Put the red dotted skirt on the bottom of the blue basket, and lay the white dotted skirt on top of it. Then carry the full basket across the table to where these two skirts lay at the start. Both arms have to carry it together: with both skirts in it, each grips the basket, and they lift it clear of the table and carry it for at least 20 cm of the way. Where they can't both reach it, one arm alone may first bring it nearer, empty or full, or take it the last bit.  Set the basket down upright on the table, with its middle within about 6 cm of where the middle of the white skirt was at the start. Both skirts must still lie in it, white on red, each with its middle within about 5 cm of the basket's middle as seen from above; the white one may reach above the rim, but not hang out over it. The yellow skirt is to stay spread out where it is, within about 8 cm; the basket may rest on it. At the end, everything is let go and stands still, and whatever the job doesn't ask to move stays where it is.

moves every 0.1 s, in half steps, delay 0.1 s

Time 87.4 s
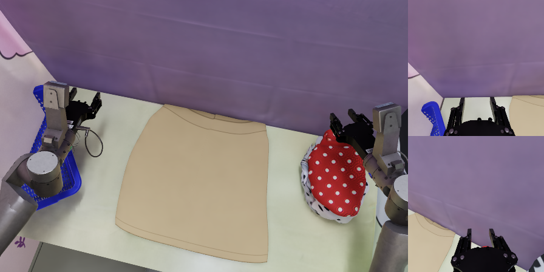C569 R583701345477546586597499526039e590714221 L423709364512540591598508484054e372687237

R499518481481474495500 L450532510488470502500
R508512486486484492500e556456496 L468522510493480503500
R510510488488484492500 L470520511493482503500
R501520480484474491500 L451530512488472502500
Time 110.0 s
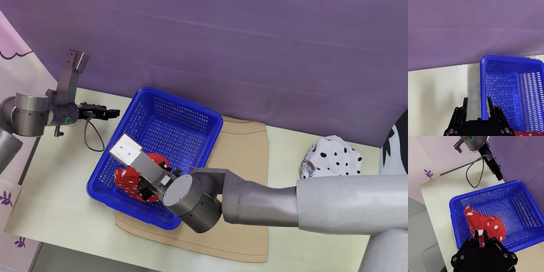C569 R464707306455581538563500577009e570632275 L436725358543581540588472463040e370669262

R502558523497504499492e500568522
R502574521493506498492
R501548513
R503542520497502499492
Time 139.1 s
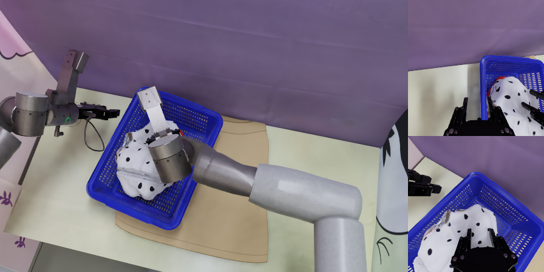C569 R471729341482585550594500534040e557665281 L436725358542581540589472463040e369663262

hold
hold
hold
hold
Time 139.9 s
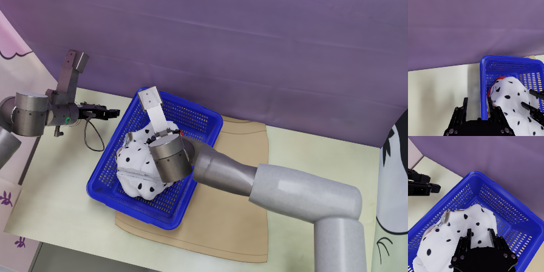C569 R471729341482585550594500534040e557665280 L436725358542581540589472463040e369663262

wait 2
R510474498501502502500
R519450495501506504500
R539448496504518509500
R554460495504530516500
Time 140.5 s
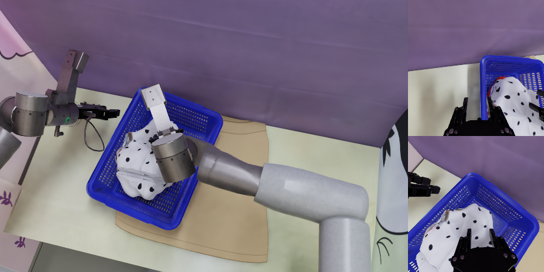C569 R475722340483584552596502528040e562664280 L436725358542581540589472463040e369663262

R560482494503534520500
R557494491505534519500
R556502489505534518500 L512506487
R553500488506534517500 L525512475498500501500
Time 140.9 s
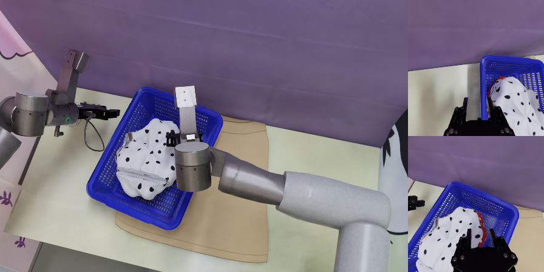C569 R485720340485580558599513507040e571666277 L436725358542581540589472463040e369663262

R555500492508536516500 L530518467
R554502490508534516500e537496486 L531518469496500501500
R550508490508530516500e532486490 L517512478
R545510494508526510500 L509506490
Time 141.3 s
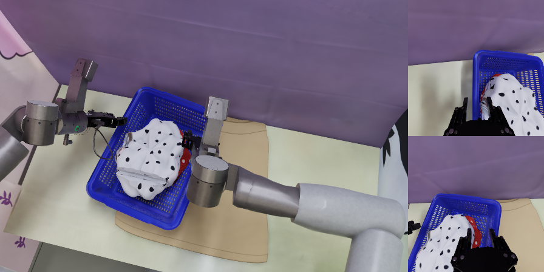C569 R496720338491575565595526483040e578669274 L441727353542582539589472464040e369663262

R536512495507522508500
R518510495504512505500
R511516496e502470506
R506518498501504502500e499460509
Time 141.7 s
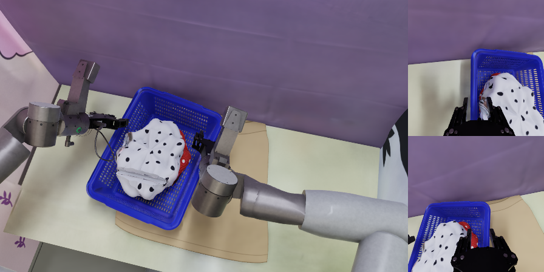C569 R502722337496572569591531472040e581669273 L442727353542582539589472464040e369663262

R510512503
R504514500
R506514500500504500500
R508516499e495484504
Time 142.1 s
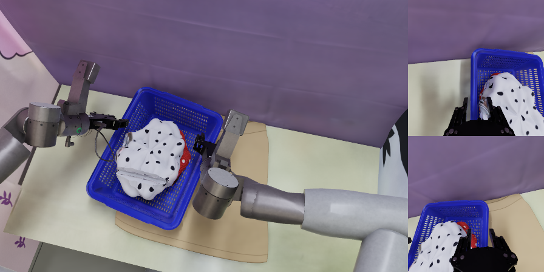C569 R503725337497572570590532471040e581665274 L442728352542582539589472464040e369663262

R506516498501504502500e496478506
R505508502
hold
hold
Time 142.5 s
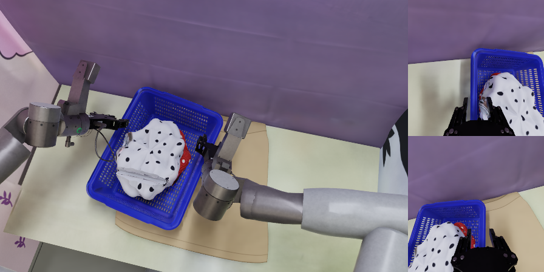C569 R504727337498572570589533469040e580663274 L442728352542582539589472464040e369664262

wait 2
R497514503 L508512514498500501500
R496528506 L512522525494500502500
R497532503 L515520528
R499522503 L510508522
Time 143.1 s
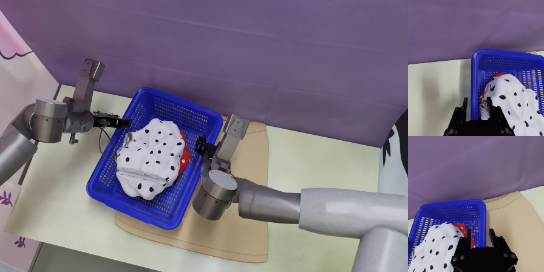C569 R503731338498571570589533469040e579664275 L444731356541584537589472465040e371669265

R498516501 L504512509
R498516501e493494505 L500516504
R500518500e493492505 L503518501
R501512502 L503516501
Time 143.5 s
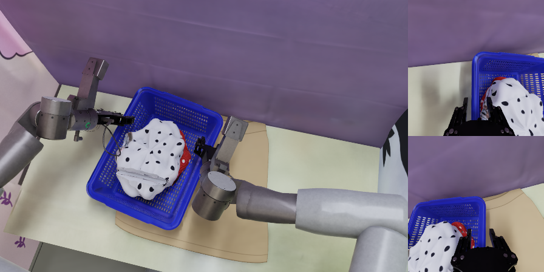C569 R503734338498572570589533469040e578665275 L445733357541584537589472465040e373672267

R501512502 L503514501
R498512501 L500516500498500501500
R500514500 L500516500e502494506
R497510499 L500510500e500490504
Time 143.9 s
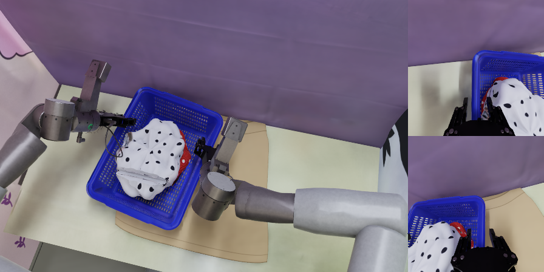C569 R503736338498571570589533469040e577665275 L445737357541584536589472465040e373673267

R499506498500498500460 L497500503500500500460
R500502500500498500460 L497496503500500500460
R502500499500500500473 L497498503500500500472
R498498501500500500482 L501496502502500499483
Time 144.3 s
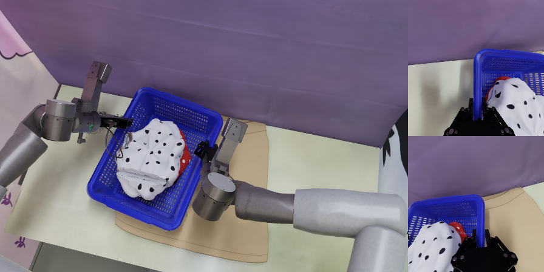C569 R503737338498572570589533469019e577665275 L445738357540584536589472465017e373672268

R498500501500500500482 L501496502502500499483
R497500499500500500482 L501496502502500499483
L501496502
L501496502
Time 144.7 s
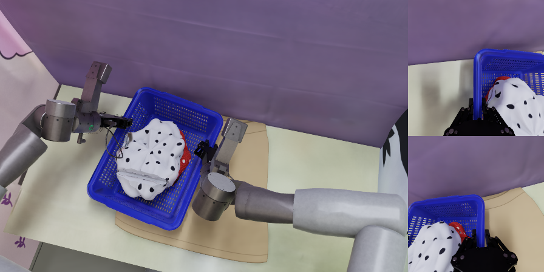C569 R503737338498571570589533469019e578665275 L445738357540584536589472465017e373672268

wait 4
R502474499 L504474500
R504450499 L507450502
R528444500501498497490 L530444499
R552454495500496496490 L553456493500498500490
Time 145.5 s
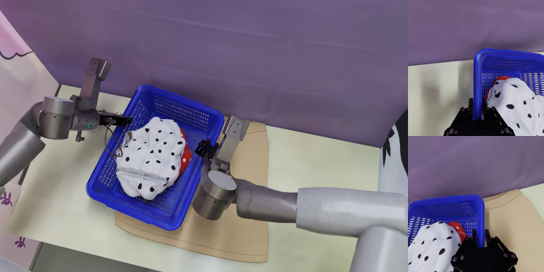C569 R505731338499572570590532469018e581662274 L447731356540584536590472465018e374672269

R557468493498496494490 L558470490
R562480494498498494490 L562482489
R567490491499498496490 L568494487501500502490
R575496489498498494490 L575500484499500503490
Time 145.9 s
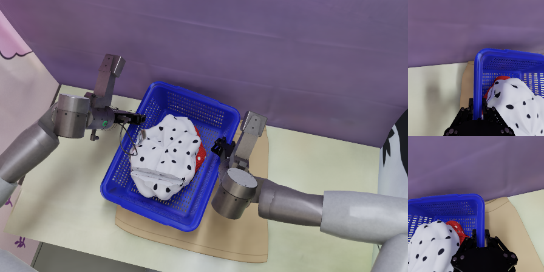C569 R516727336500573568591528470018e589658270 L458727354540584536590472466018e377675273

R549498494 L549502488
R547498495499498496490e536500471 L548500490
R559498492498498494490e546502459 L559502486498498501490
R575498489496498495490 L575502482
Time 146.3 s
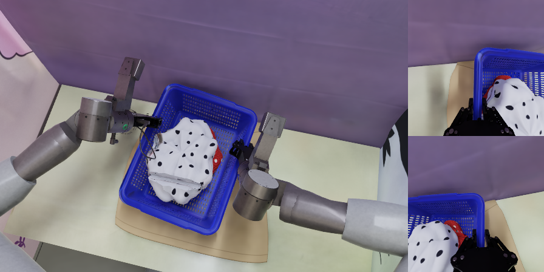C569 R529727335502574567593524471018e598656263 L471727351539585536591472468018e383680279

R547498493 L547500488
R547496493499500496490 L548500490
R558498490498498494490 L560502488499498503490
R575498489498498494490 L575502482
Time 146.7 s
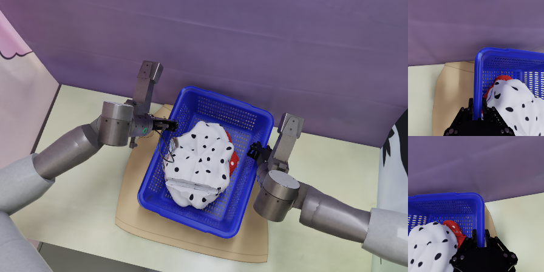C569 R540727333504575566593521471018e605655255 L481727349538585536591473469018e390683285

R548498492 L549500488e526494529
R548500492498498494490 L551500487498502501490e526488529
R560500490498496494490 L561498487498500501490
R576502486495498493490e535506440 L577498483
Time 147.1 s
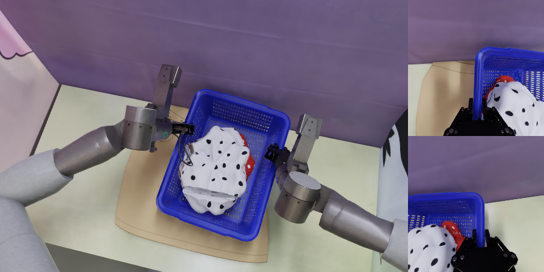C569 R552726332505576565594518472018e611654247 L492727347537586536592472471018e397684291

R550502490e522510462 L551498487
R548504490497500497490 L550498490500500500490e534488528
R560502490498498494490 L561498487e547484533
R576502486498500494490 L575496484
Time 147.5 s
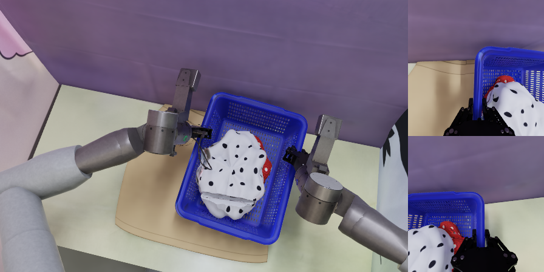C569 R563726330507577564595514473019e616655238 L503727344537586535592472472018e406685296

R549504488 L550496490
R549504488496500495490 L551498489501500502490
R560502488495498493490 L561498487e556482528
R578502485495498493490 L577496483500500500490e565478531
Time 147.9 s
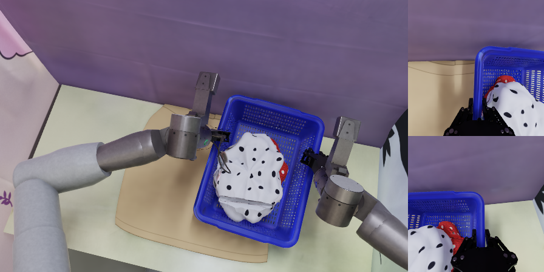C569 R573726329509577563596511473019e619654231 L513727342536586536592472473018e414685300

R548502490e509510462 L550494491
R550504490497500497490e508512465 L551496489
R560506488496500495490 L561498487500498500490
R575506484496500495490 L577496483e572480520
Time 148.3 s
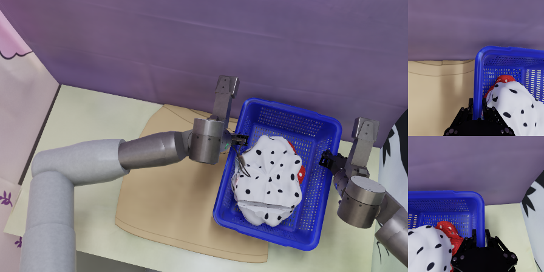C569 R586726327512578561596506474020e621655222 L526728339536586535593472475018e425682304

R549504488 L550494490e544472515
R549504488497500497490 L550494491501502502490
R561504487495498493490 L562496489
R577504483495500493490 L577496483500500500490
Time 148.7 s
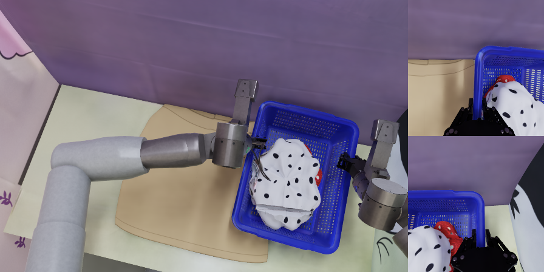C569 R595726326513578561597503475020e622655216 L535727337535587535593472476018e434680306

R547504488 L550496490
R549506488497500497490 L550496490
R561506487496498495490 L562496489501498502490e563482497
R577506483493498494490 L577496483e579478493
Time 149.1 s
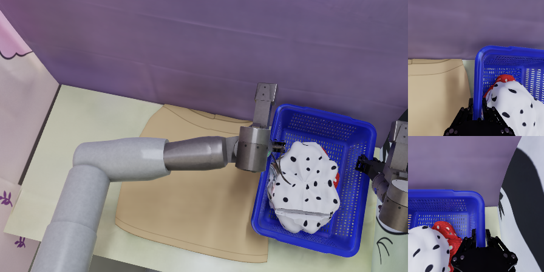C569 R607726324515579560597500476021e622655211 L546727335535587535593472477018e445679306

R547504488 L548494492
R537520490 L536510495
R534532493499500496490 L535524497
R536538488 L538528494500500500490
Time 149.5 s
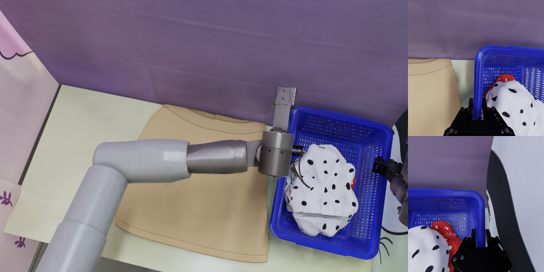C569 R617727323517579559597497477022e622655208 L556728333535587535593472477018e455677305

R530534489 L530524495
R518522491496500500490 L520514497
R508522493 L510514498
R502524495 L505516502
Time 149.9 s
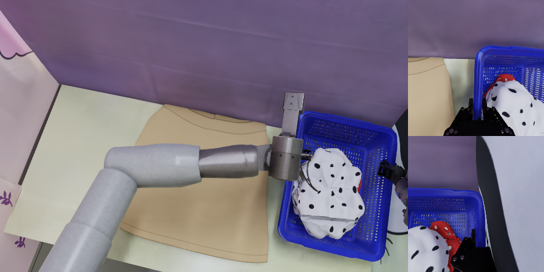C569 R622732323518579558597495477022e622656208 L561733332535587535593472478018e460679303

R502528495 L503518501
R502528493 L504518499
R502526493e500512500 L504516499
R502526493e499512498 L503516497
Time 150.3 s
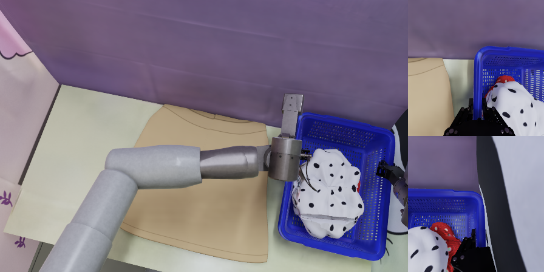C569 R622735323518579558597495477022e622656210 L561736333535587535593472478018e460680302

R501526491 L503516497
R502520493 L503512497
R502512495498500501519 L504504499501500502523
R502508493500500500519 L503502497501500502523
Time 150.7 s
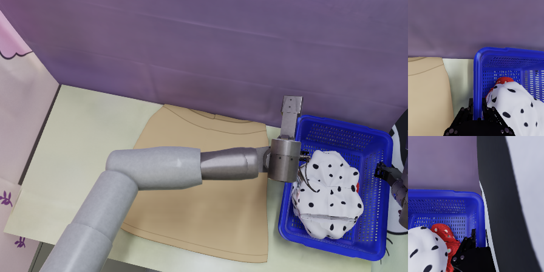C569 R622737323518579558597495477023e622658210 L561738333534587535593472479020e461680302

R502506495500500500517 L501502497501502502520
R505502496 L496504501501502502505
R507502497 L496504501
R506500498 L496504501
